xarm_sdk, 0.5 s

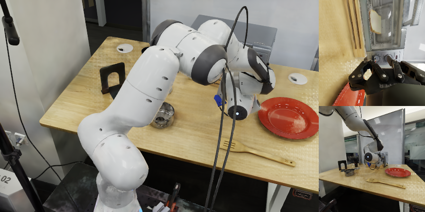R 745 -238 141, 97 6 -23, 23 -8 97, 52. Camera -472 -346 1034, 67 29 -68, 40 -92 0
arm.set_servo_cartesian([745.1, -237.7, 141.1, 103.2, -5.3, 92.2])
arm.set_gripper_position(503)

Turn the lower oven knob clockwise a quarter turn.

arm.set_servo_cartesian([735.5, -252.7, 126.5, 101.1, -5.5, 89.1])
arm.set_gripper_position(508)
